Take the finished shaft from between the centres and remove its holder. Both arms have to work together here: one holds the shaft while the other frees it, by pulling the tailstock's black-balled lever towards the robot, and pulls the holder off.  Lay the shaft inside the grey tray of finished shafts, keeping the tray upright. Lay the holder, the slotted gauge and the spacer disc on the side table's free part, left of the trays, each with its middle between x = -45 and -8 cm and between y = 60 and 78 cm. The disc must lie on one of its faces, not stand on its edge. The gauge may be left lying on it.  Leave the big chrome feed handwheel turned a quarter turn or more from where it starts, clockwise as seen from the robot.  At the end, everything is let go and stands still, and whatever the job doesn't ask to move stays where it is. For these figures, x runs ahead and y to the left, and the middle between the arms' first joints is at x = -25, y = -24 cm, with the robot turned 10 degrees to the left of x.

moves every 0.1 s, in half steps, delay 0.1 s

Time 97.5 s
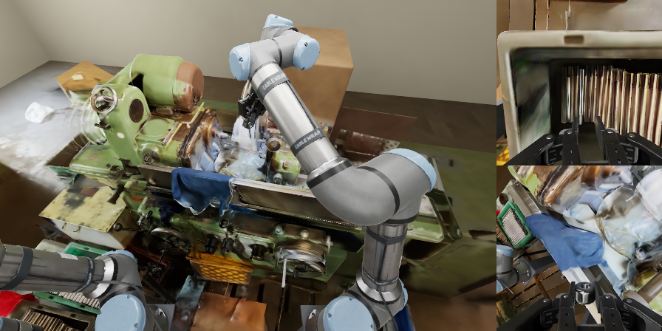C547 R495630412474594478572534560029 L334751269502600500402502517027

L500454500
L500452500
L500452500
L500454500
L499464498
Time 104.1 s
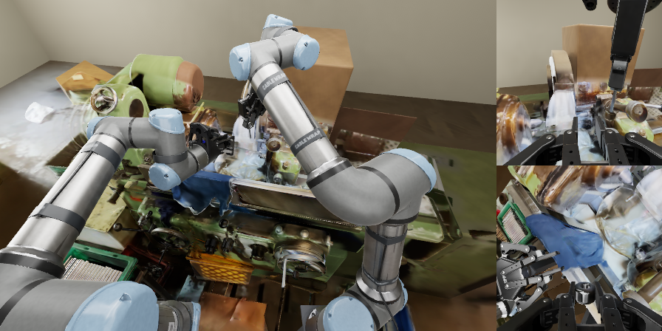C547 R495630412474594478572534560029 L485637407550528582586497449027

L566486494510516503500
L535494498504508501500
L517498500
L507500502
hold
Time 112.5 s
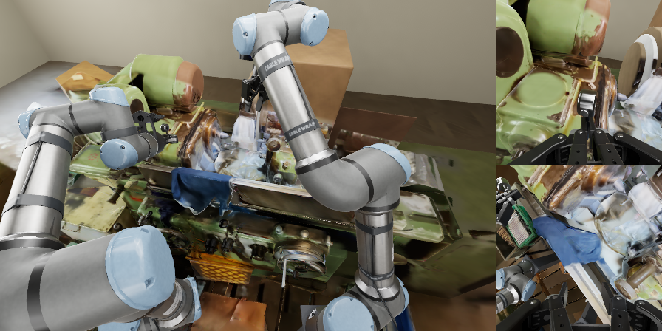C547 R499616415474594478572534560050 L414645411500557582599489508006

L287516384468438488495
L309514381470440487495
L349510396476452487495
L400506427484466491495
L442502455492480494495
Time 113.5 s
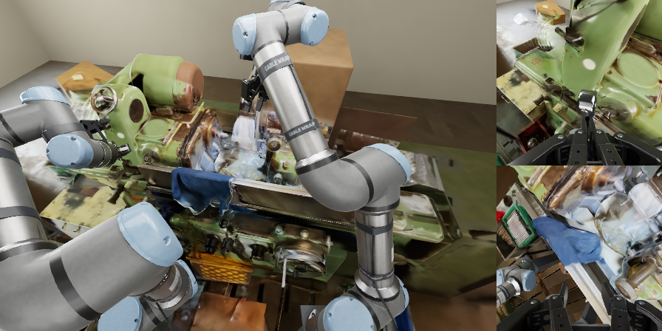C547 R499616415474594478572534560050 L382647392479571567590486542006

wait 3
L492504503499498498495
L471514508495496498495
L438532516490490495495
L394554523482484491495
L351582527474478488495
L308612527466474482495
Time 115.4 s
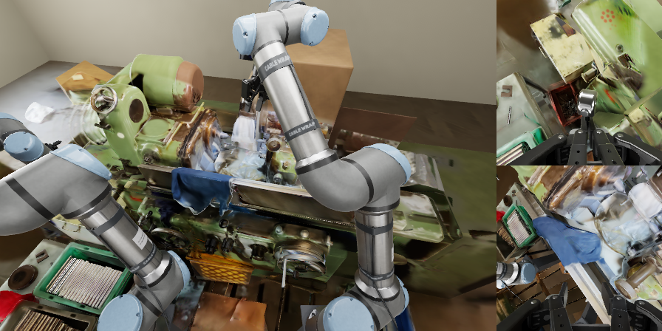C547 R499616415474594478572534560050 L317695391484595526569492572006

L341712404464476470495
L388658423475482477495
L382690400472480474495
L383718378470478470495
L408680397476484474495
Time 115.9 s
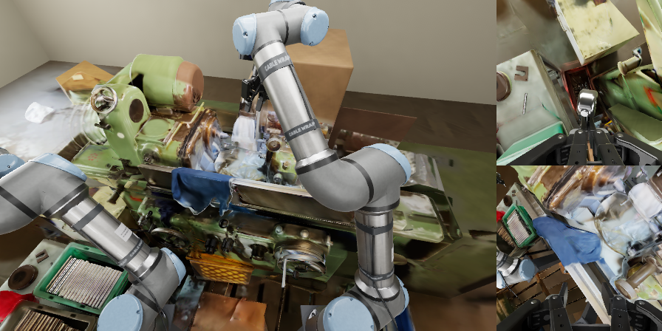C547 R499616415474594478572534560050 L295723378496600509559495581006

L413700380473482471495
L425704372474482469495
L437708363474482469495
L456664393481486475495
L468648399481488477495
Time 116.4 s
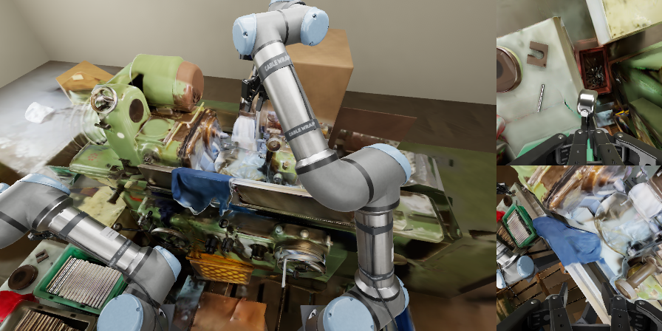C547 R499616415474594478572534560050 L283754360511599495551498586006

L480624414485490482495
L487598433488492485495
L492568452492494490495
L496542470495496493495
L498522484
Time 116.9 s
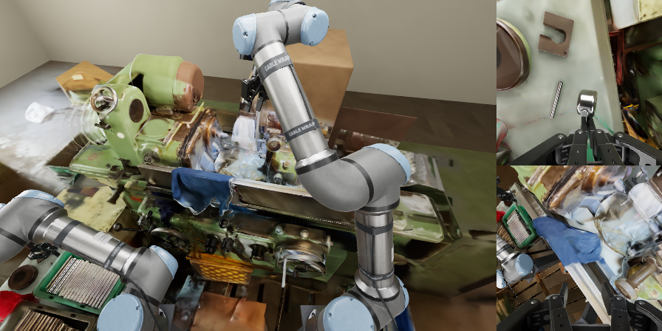C547 R499616415474594478572534560050 L280769350519598490547500588006

L499510492
L501506496
L501502497
hold
hold
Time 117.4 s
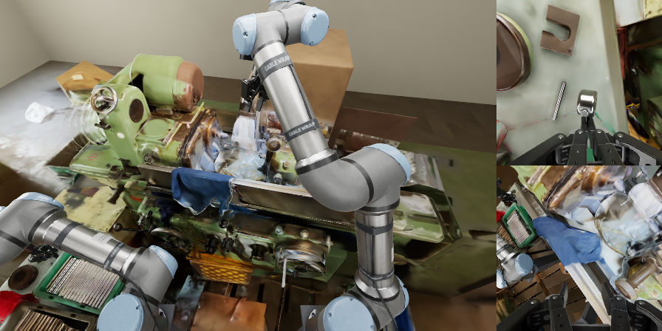C547 R499616415474594478572534560050 L280770349520597489546500589006

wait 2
L500512500
L500522500
L500534500
L500540500
L498540501
L498536501
L498534501
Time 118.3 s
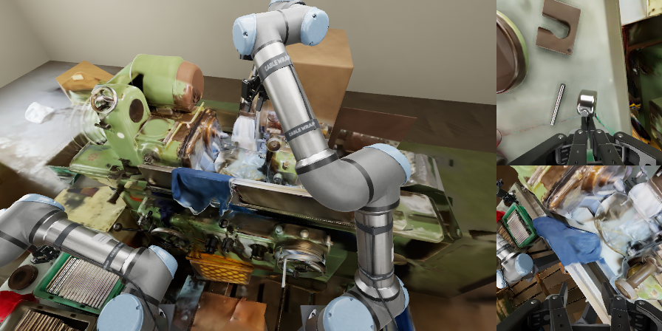C547 R499616415474594478572534560050 L281775349520597489546500589006

L498532501
L498524501
L498516501
L498508501501500502517
L498504501501500502517
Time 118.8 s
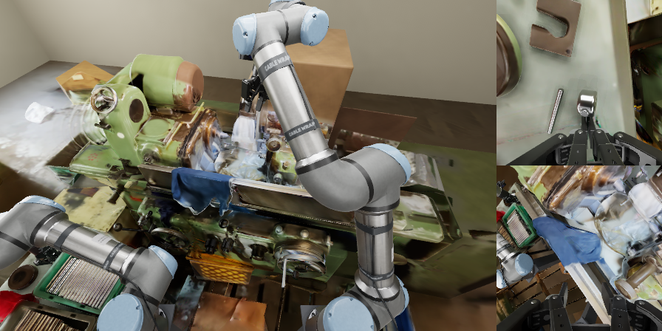C547 R499616415474594478572534560050 L281779349520597489546500589006

L498502501500500500517
L500500500500502500517
L501498502500502500510
hold
hold
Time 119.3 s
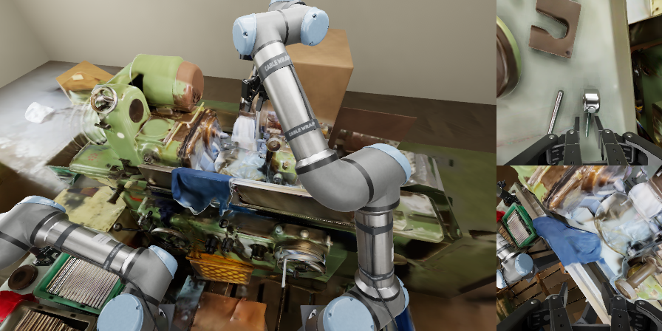C547 R499616415474594478572534560050 L280779349520597489547500588022

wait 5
L497486499
L497474499
L497474499
L499466498
L499464498
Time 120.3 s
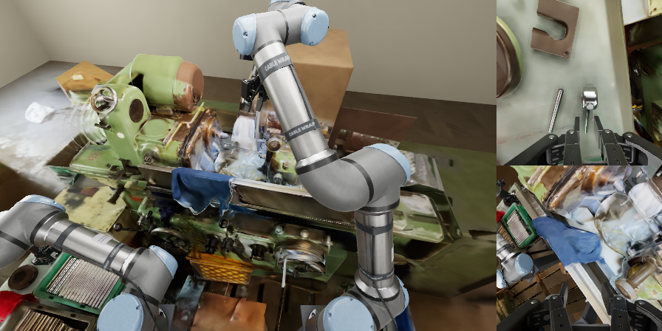C547 R499616415474594478572534560050 L280777349520597489547500588022

L499468498
L499464498500498500508
L502462499500498500508
L502468499500498500508
L502464499500498500518
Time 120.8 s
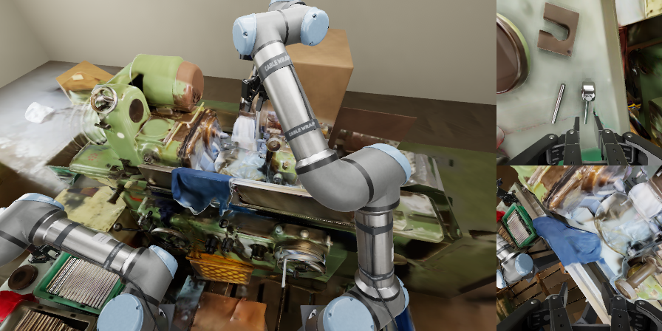C547 R499616415474594478572534560050 L280771349520597489547500588027

L499462498500500500513
L499468498500500500510
L499464498500500500520
L499462498500500500515
L502468499500500500510
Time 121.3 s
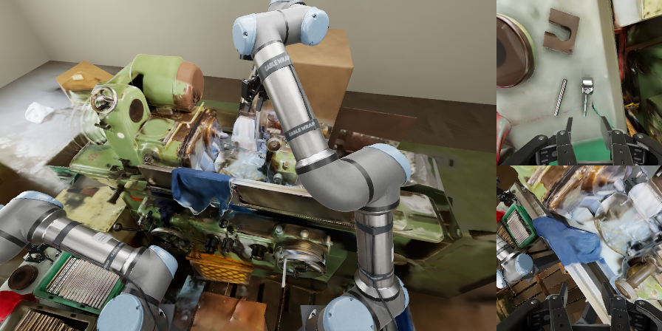C547 R499616415474594478572534560050 L280766349519598489547500588040

L502476499500500500510
L502484499
L501492497
L499496498
hold
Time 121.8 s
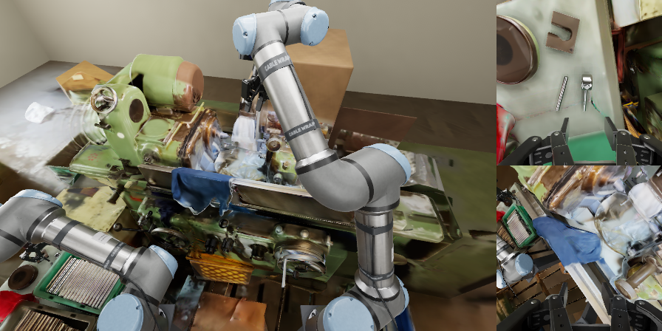C547 R499616415474594478572534560050 L280763349519598489547500588051

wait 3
R494506494499498498500
R477518476496492495500
R452538449492484490500
R425560414490476484500
R403582375486466477500
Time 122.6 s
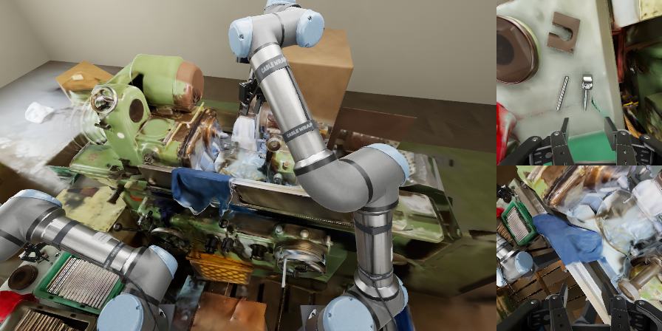C547 R495620412477594475571534562050 L280763349519598489547500588051

R390606338486456471500
R388626302484448466500
R417602336488458472500
R429614317489454468500
R446622300490450465500
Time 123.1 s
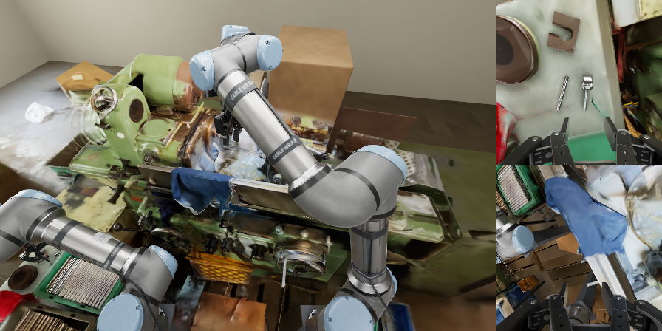C547 R479636388498594465560529575050 L280763349519597489547500588051

R461638276490444461500
R477610320493454468500
R496616315493452468500
R515614321495452468500
R530616320497450467500
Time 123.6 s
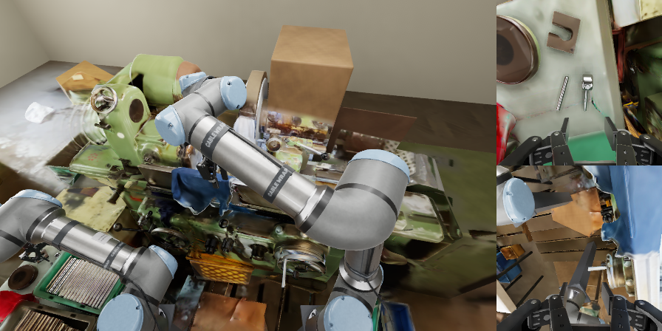C547 R475654359524590463544524587050 L280763349519598489547500588051

R543612332498452469500
R546596359499458473500
R541572394501468478500
R529546432502480487500
R518526462501488491500
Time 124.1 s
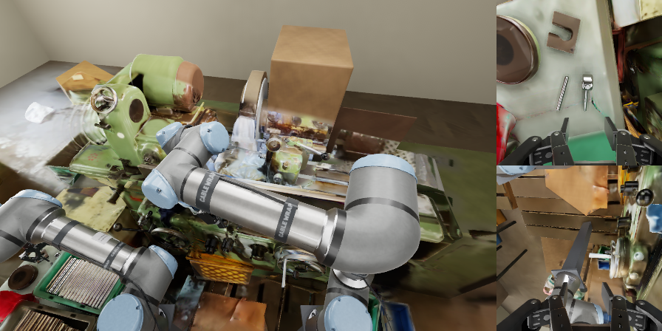C547 R480669337544584470527520594050 L280763349519598489547500588051

R510512481501494496500
R506504492
R503500497
hold
hold
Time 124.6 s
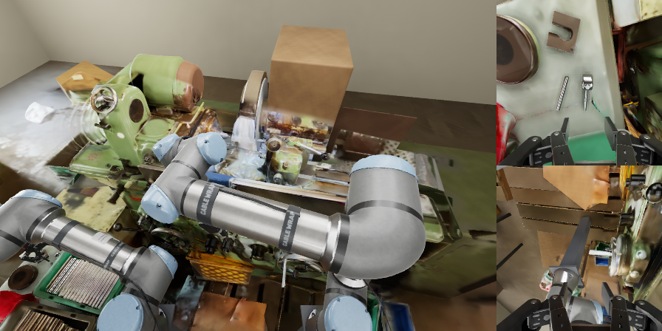C547 R481670334547584471525519595050 L280763349519597489547500588051

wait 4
R498518501
R496564501502498493500
R500632500504496486500
R511710496505494477500
R536780489508492469500
R536736489506494475500
R571764479508492469500
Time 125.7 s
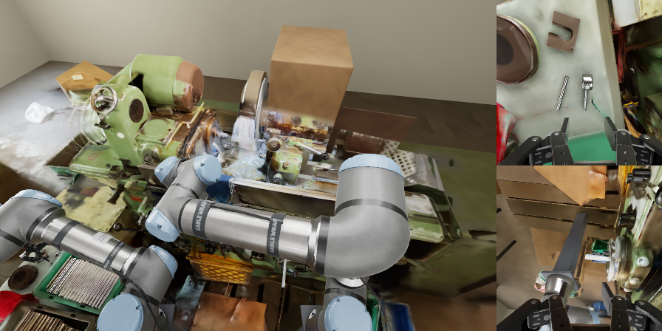C547 R483696334555579474524514596050 L280763349519597489547500588051

R562694482505494477500
R597722474507492472500
R634738465508492469500
R617694471508492474500
R647694465509492471500
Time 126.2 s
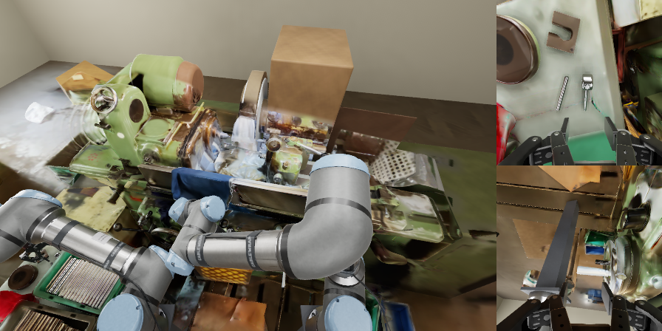C547 R496730330567572479522508597050 L280763349519597489547500588051

R661676464509490471500
R665654467508490474500
R643620473507492478500
R602578481505494485500
R564546488503498490500
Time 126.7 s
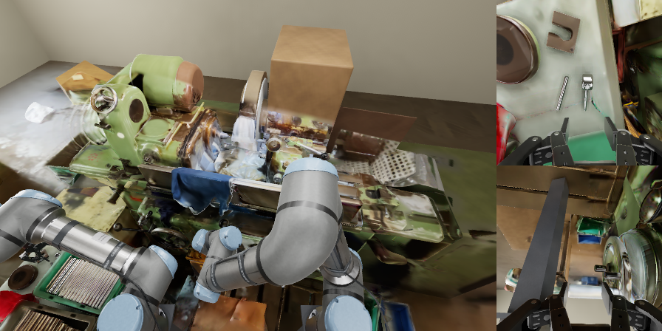C547 R518753326576563486518501598050 L280763349519598489547500588051

R534524494
R516512497
R508506499
R504504499
hold
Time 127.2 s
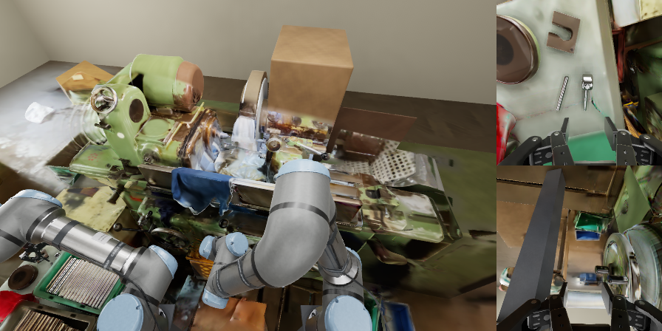C547 R522755325578562486517500598050 L280763349519598489547500588051

hold
hold
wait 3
R506504500500500500460
R514512497500500500460
R522518496500500500460
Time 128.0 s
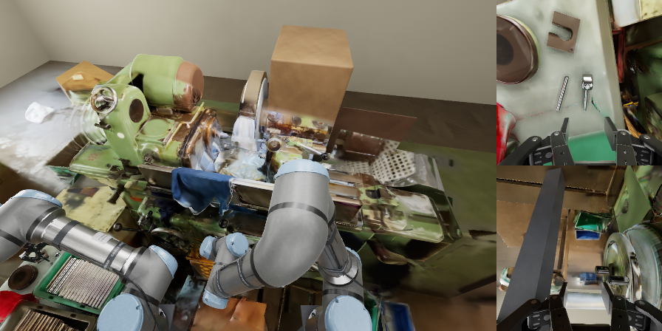C547 R522756325578561486518500598050 L280763349519598489547500588051

R528522496
R532524495500500500460
R532524495500500500475
R534526494500498500489
R534526494500498500490
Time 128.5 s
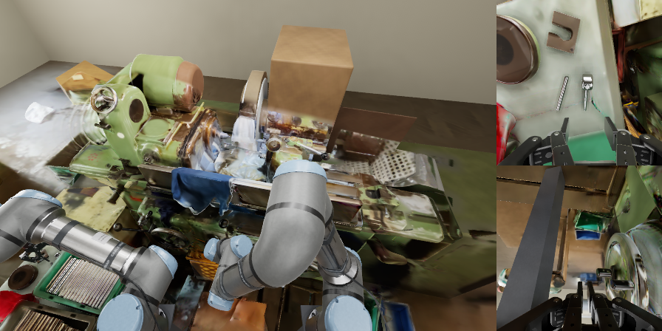C547 R527759324578561486518500598004 L280763349519598489547500588051

R532508495
R528492496
R522484496
R520474497
R524470496
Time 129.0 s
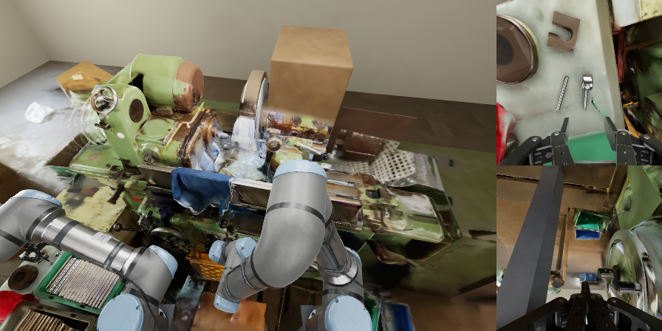C547 R531760323578561487517500599000 L280763349519598489547500588051

R520472497
R524470496
R528468494
R526474495
R528472496
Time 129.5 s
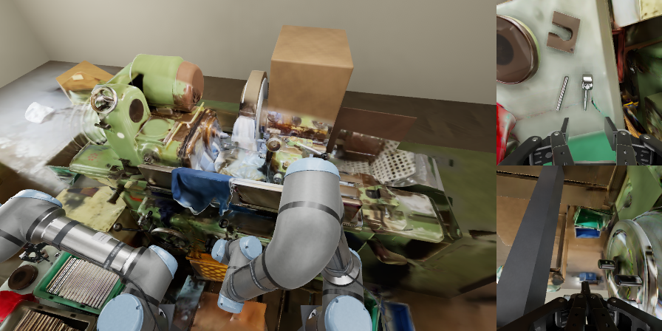C547 R534755323578562487517500599000 L280763349519598489547500588051

R532472495
R528476496
R532476495
R536476494
R532480495
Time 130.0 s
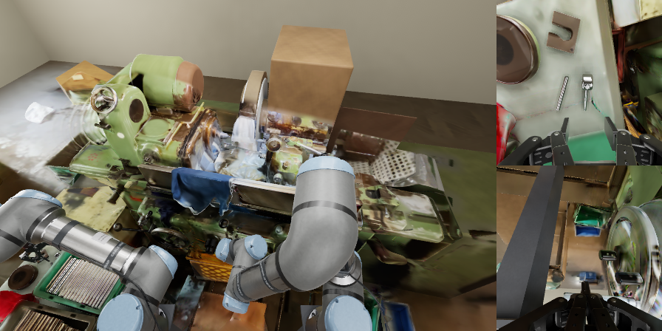C547 R538752322578562487517500599000 L280763349519598489547500588051

R536480494
R540482492
R536484494
R540486492
R542488492
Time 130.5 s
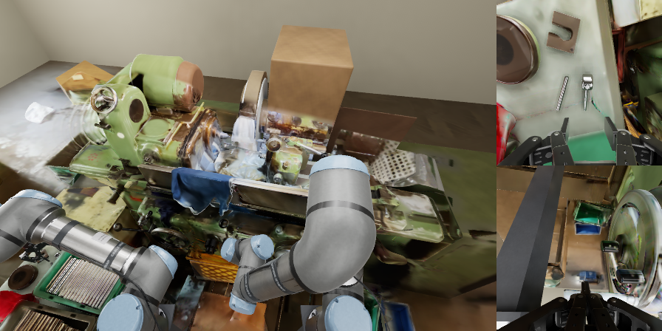C547 R543749321578562487517500599000 L280763349519598489547500588051

R538490493
R540492492
R542494494
R538496493
R540500494
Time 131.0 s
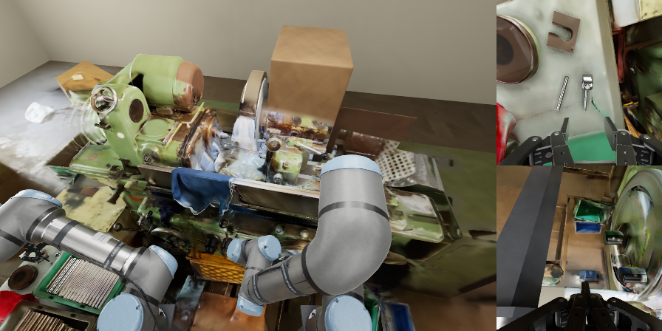C547 R549748320578561487517500599000 L280763349519598489547500588051

R542502494
R538504493
R540506492
R542508492
R538508493
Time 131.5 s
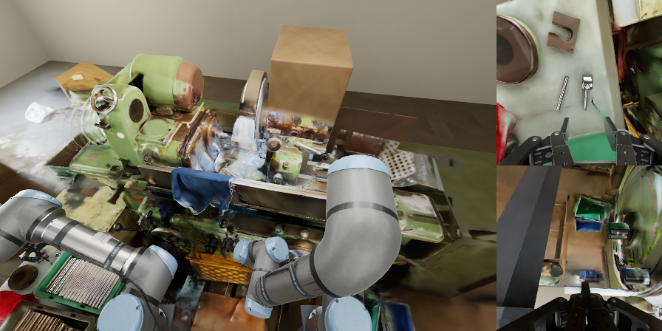C547 R555749319578561487517500599000 L280763349519598489547500588051

R540512492
R542514494
R538514493
R538518493
R538522493
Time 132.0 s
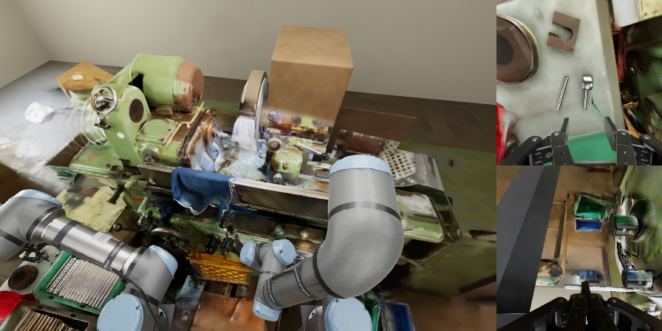C547 R560751317578562487517500599000 L280763349519598489547500588051

R536522494
R536526494
R534528494
R530526496
R530530496
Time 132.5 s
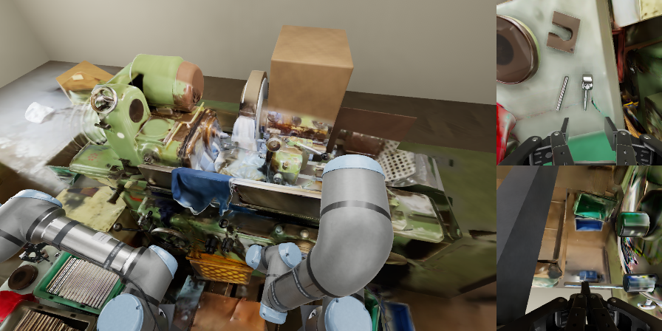C547 R565755317578562487517500599000 L280763349519598489547500588051

R530534494
R526532495
R510516499
R496500501
R486490503
